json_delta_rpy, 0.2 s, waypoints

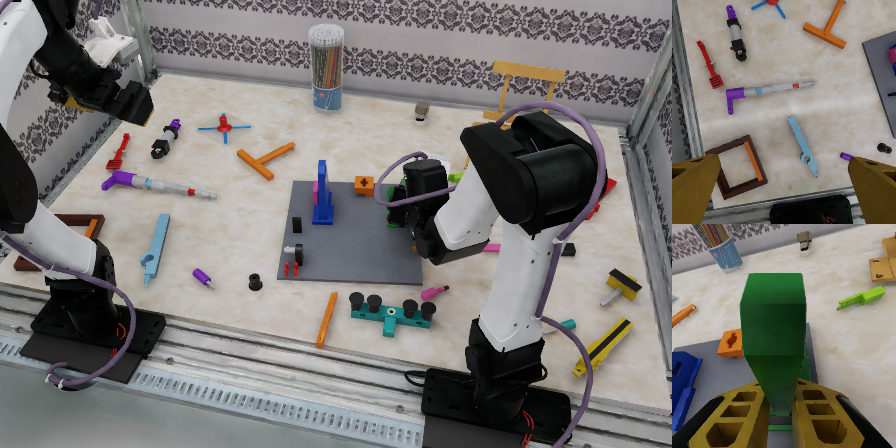R 343 -131 61, 85 27 -46, 15 -95 -27, 12. L 232 332 249, 42 -7 -91, -17 -98 0, 92. Camera -433 -181 755, 69 17 -70, 23 -97 -1

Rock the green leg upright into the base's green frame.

{"right": {"position": {"x": -4.9, "y": -1.6, "z": -1.0}, "rotation": {"roll": 2.1, "pitch": 0.6, "yaw": 0.5}, "grip": 0.00}, "left": {"position": {"x": 0.0, "y": -0.1, "z": 0.1}, "grip": 1.00}}
